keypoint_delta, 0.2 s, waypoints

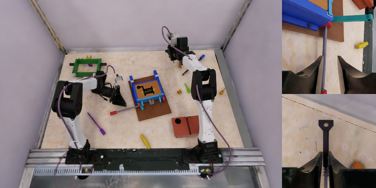R 172 882 800, -28 58 76, 93 -2 36, 9. L -122 885 444, 92 36 -14, 18 -72 -67, 25. Camera 945, -3 87 49, 100 3 0

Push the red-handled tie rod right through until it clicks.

R498494492510504500493506492 L494497494504491495498508519
